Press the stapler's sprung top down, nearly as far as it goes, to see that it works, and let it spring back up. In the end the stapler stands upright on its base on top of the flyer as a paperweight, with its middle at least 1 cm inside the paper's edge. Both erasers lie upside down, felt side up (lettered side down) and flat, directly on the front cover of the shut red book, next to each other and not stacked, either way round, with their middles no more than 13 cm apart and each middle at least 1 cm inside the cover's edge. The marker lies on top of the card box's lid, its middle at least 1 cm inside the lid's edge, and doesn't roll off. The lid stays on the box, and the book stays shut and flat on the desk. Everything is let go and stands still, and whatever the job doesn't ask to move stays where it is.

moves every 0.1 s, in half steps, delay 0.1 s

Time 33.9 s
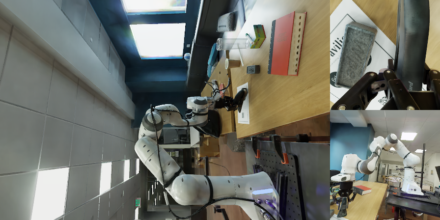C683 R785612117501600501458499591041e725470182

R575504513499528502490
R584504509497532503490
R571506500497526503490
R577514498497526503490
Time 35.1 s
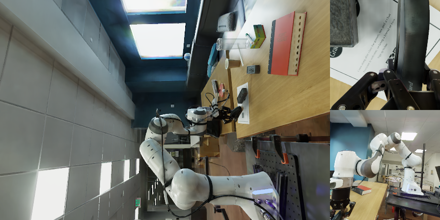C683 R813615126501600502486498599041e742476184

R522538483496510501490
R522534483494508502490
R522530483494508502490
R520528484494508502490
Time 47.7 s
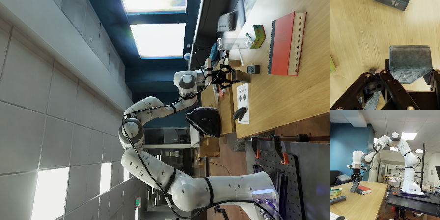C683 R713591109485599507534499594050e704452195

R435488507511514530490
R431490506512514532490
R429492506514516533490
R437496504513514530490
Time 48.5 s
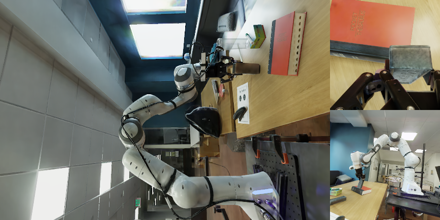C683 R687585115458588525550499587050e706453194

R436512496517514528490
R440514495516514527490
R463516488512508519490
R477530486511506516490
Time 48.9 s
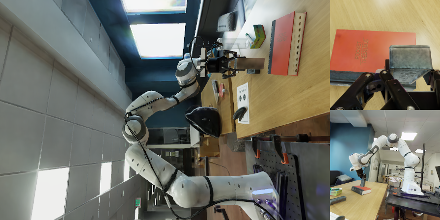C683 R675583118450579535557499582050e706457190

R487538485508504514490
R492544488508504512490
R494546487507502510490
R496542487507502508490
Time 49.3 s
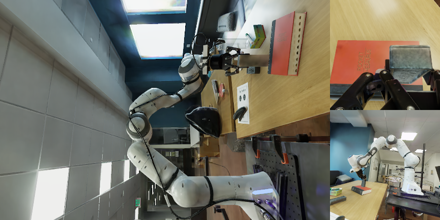C683 R670585118447575540559499581050e706462187

R498538486505502509490
R500534485505502509490
R502532487504500507490
R509532487504500505490
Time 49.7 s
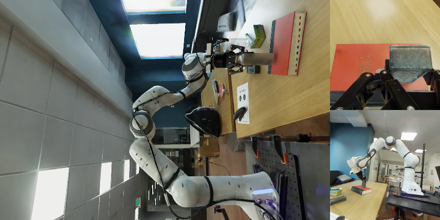C683 R667589119445572542561499579050e706465184

R511532486
R513526488
R515522487
R515520487
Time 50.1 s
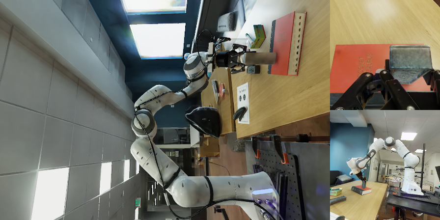C683 R666590118445572543561499579050e706467183

R515518487
R515518487
R514518490
R510514493
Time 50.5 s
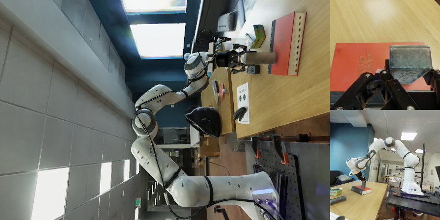C683 R667591118445571543561500579050e706468182

R505508496
R499504498
R499504498
R498504501
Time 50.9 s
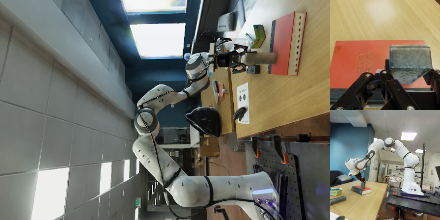C683 R668592117443570543561500579050e707470181

R500504500
R500504500
R500504500
R500504500
R500504500
R500504500
R500504500
R500504500499500498537
R500504500499500498537
R500504500499500498537
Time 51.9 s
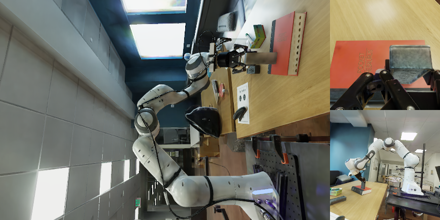C683 R668592117443570543561500579054e707470181

R501500502500500500530
R502488501490500486521
R506478500480498475512
R506472507474500462500
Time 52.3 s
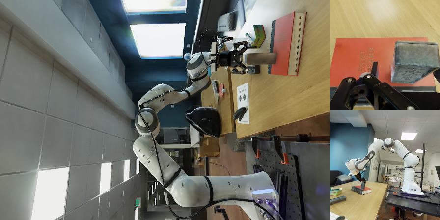C683 R668595115445573541560501580086e706469181

R507462517471500457500
R507460523469500453500
R512462526469498453500
R517468528469496453500
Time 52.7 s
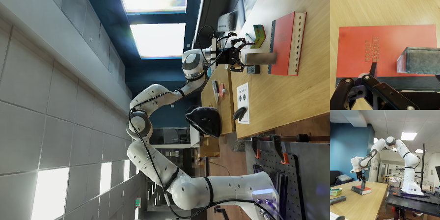C683 R666593113462588528561501579088e699461188

R521474529470496455500
R523478529470496455500
R522480527468496455500
R519482523468496455500
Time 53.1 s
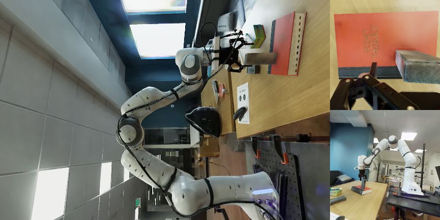C683 R667592113484598512562500579088e691454197

R517484522468496455500
R517486522469496457500
R516488520467494458500
R518490518467494458500
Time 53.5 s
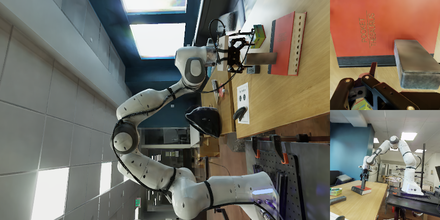C683 R667592114507600495563499578088e682451204

R517492516467494458500
R518496511467494458500
R518502505465494458500
R519506501464494456500
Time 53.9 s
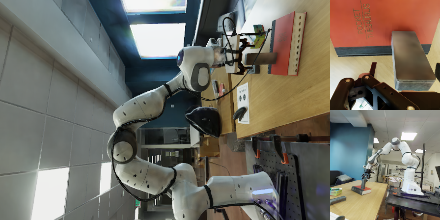C683 R667591116528594479562499578088e670452213

R522508496464494456500
R521510494464496454492
R522508489461496453492
R523504487471496465494
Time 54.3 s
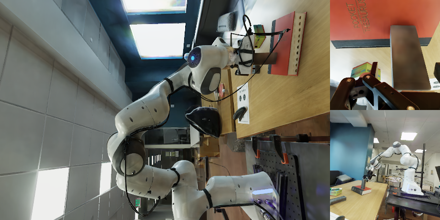C683 R667592117546582465562499578082e655460222

R525498484479494477500
R526492482488494487500
R530486481493492492500
R527484486494492495500
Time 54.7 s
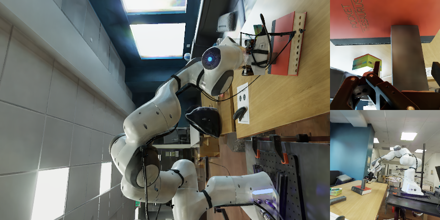C683 R667595117554572457563499577079e645468228

R522484491497492497500
R518490497499494496500
R511496501
R503500503
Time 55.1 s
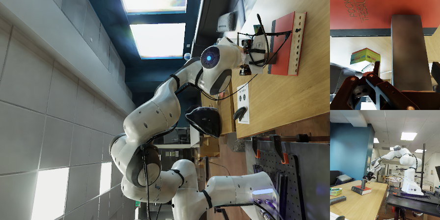C683 R670592115556571456561500579079e645469228

R501502504
R499504504
R499504502
R497504503
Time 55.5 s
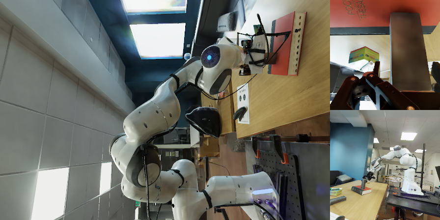C683 R670592115557570457561500579079e645469228

R497504503
R497504503
hold
hold
hold
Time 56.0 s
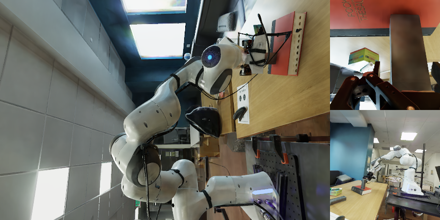C683 R670593115557570457561499579079e645469228

hold
R501498502501500502460
R501498502501500502460
R501498502501500502460
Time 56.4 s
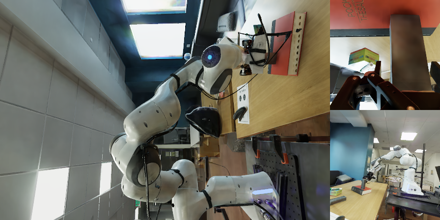C683 R670593115557570457561499579071e645469227

R501498502501500502460
R501498502500500500460
R501500504500500500460
R501480504500500500460
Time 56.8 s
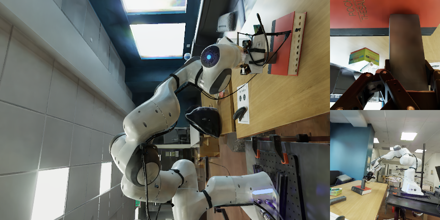C683 R670592115556571457561500580050e646468227

R501460504500500500460
R501456504510500514490
R502458506520500525490
R504468507530500537490
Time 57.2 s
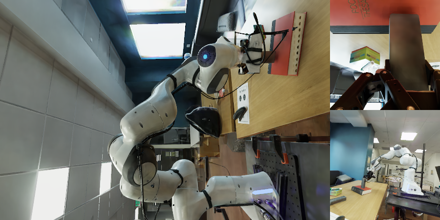C683 R669590115555572458561500580050e649465226

R505478509536500544490
R501492512538500549490
R496500514538502551490
R492510517536502550490
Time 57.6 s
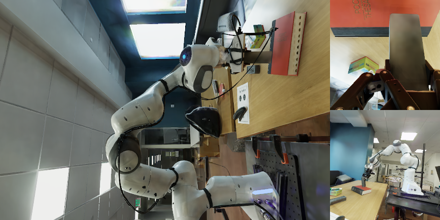C683 R670586114540587471560499580050e663454218

R491518517535502548490
R491526517534502546490
R490532515536504546490
R491538513536504544490
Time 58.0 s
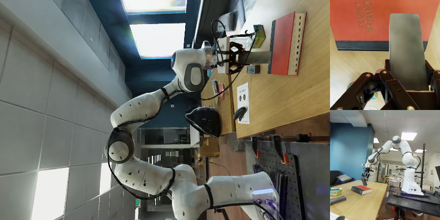C683 R670587115517598487559501580050e679448210

R490542509536504544490
R490550507536502544490
R489558505536502546490
R490570503536502546490
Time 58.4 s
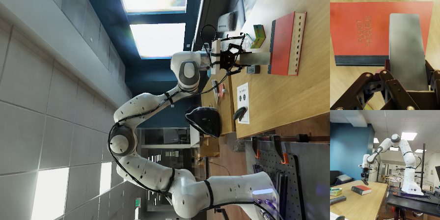C683 R669588117494600504560501580050e689448204

R489580499536502546490
R489590497536502546490
R484594496536500546490
R484596494537500547490
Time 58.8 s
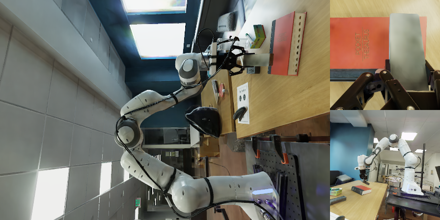C683 R670592118473594521560500580050e697454195

R482596495536500546490
R483584492527500536490
R483580491524500532490
R479574494521500529490
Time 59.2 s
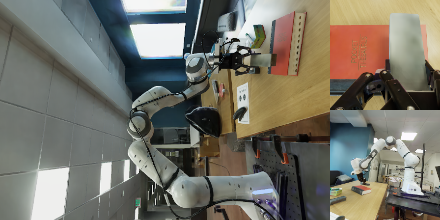C683 R670598118456583535561499579050e704464185

R479570498519498530490
R481568499518498526490
R484568501514498521490
R485568500508498514490
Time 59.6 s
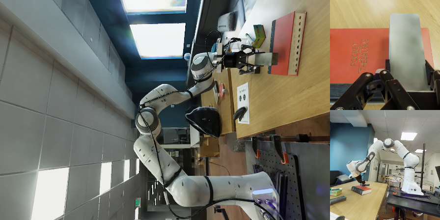C683 R669602117448575541561499579050e707472180

R484564503505498511490
R483562505504498507490
R483554507504498507490
R486550508504498507490
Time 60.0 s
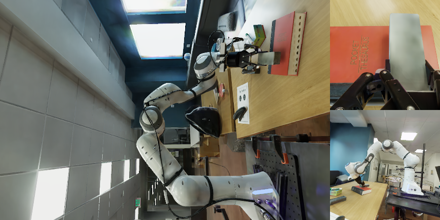C683 R669605117446573542561500579050e709476178

R488548508504498505490
R490546509504498505490
R488546510504498505490
R488546510504498505490
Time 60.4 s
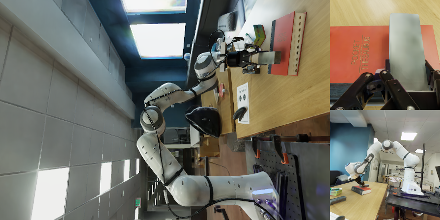C683 R669605116446573542561500579050e709477177

R491544511506498505490
R496536507
R499522502
R502508499
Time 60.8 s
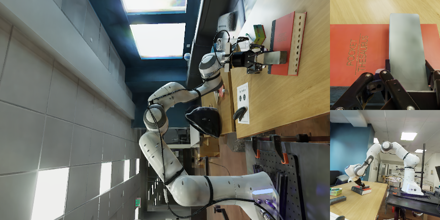C683 R667610118443570543560500580050e709480176

R503500497
hold
hold
hold
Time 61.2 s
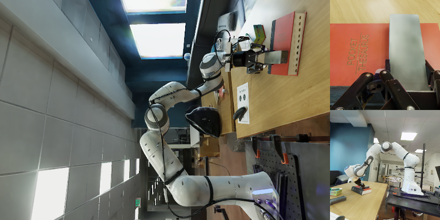C683 R667611117443570543560500580050e708481175

hold
hold
hold
hold
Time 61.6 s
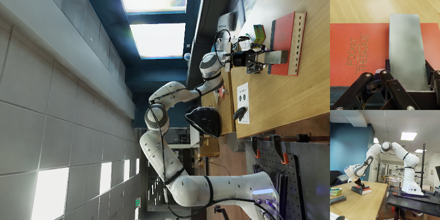C683 R667611117443570543560500580050e708481175

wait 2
R502500501499500498522
R502500501499500498522
R502500501499500498522
R501498502500500500516
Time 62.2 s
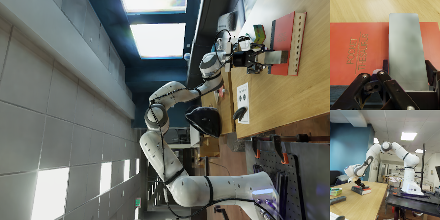C683 R668611117444570543560499580061e708481175

R504456499497500497507
R509414495494500493500
R531420487484500480509
R555438482476500468509
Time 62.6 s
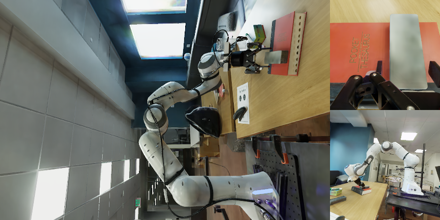C683 R668608116444572542560500580074e707479177

R570468482473498458507
R573490487472498454500
R574504489472498454500
R573510487472498454500
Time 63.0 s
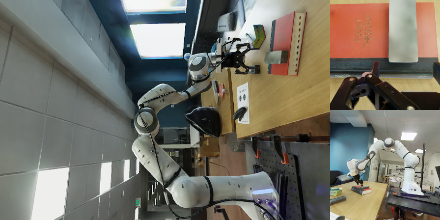C683 R678603109459586529560502580082e704469182

R575508484472496454500
R576506482470496455500
R576504482470496455500
R574504482471496457500
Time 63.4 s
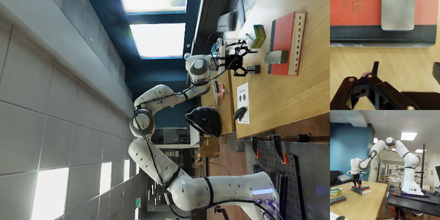C683 R690606104480597514560501580082e698465185

R572504481471496457500
R572504481471496457500
R571506479471496457500
R570510477471496457500
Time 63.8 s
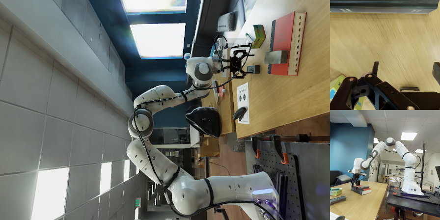C683 R702607100502600498560501580082e691464187

R569516473471496457500
R571524471470496455500
R572528468470496455500
R573530466470496455500
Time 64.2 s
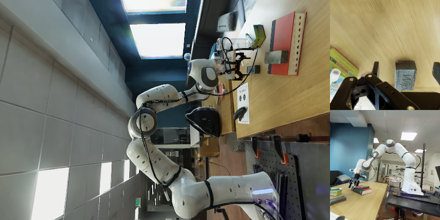C683 R713606095524596482559500581082e681468189

R569530467471496457500
R564530469474496460500
R555530473477498465500
R536528479485498477500
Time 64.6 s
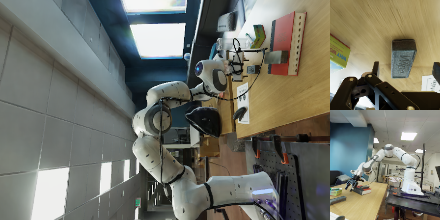C683 R723608091543585470558500582082e668479190

R530526481486498481500
R528524481487498485500
R528520481488498487500
R525524486490496486500
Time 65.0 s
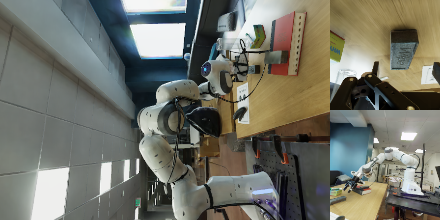C683 R727609089551578464558499581082e661488191

R524526489490496488500
R520526490490496488500
R520528490491496490500
R517526493491496492500
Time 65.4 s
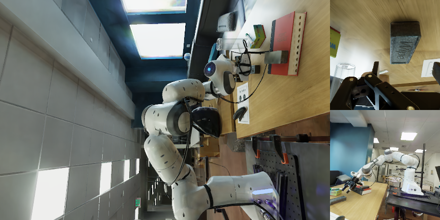C683 R730609087556574461558499581082e658494191

R513526496494496495500
R510526499
R506524500
R505524503
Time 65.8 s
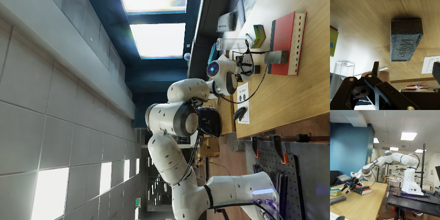C683 R731609086558571460558499581082e656498192

R503524503
R504522505
R501520504
R499514502
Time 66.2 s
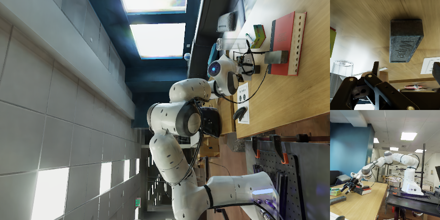C683 R732611086559570460557499582082e656499192

R496508501
R496504501
hold
hold
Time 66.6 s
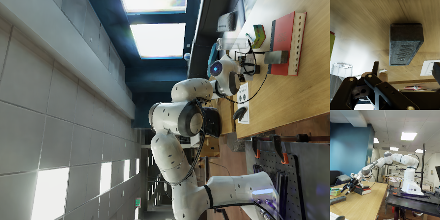C683 R732612086559570460557500582082e656501191

hold
R506516498
R509532495
R510540493
R514542490
R513538488
R511532488
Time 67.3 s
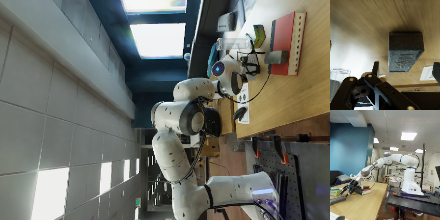C683 R733617086558572461556499583082e658503190

R509528489
R507524489
R507524489
R507524489
